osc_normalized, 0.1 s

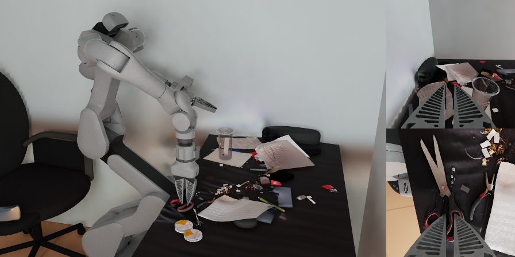R 430 -277 21, 0 0 -100, 100 -6 0, 14. L 353 309 208, 91 12 -40, 13 -99 0, 17. Camera 967 -1665 860, -32 88 -34, 94 34 0

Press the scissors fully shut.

[-0.003, 0.011, 0.031, 0.000, 0.000, 0.000, 0.74, 0.000, 0.000, 0.000, 0.000, 0.000, 0.000, 0.69]
